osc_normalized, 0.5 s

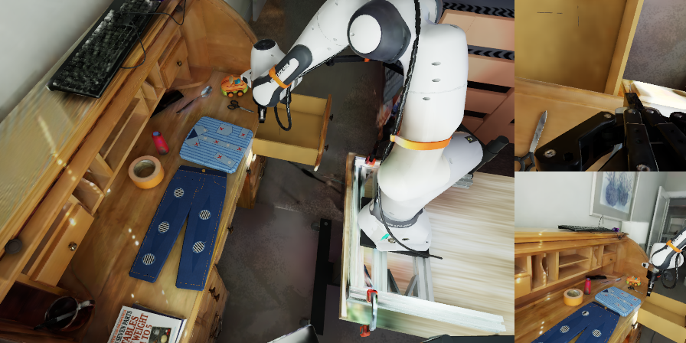R 464 -345 197, 1 1 -100, -17 99 1, 1. Camera 315 458 1109, 11 -52 -85, -98 -20 0

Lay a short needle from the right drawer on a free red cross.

[0.239, 0.181, -0.036, 0.000, 0.000, 0.000, 1.00]
